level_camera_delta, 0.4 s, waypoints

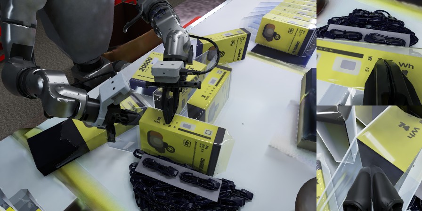R -59 369 330, 80 55 23, 29 -2 -96, 0. L 4 337 303, -14 64 -75, -97 7 24, 0. Camera 446, -3 70 71, 100 5 0

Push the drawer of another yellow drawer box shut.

R509497496498501498500 L499526515510498503500
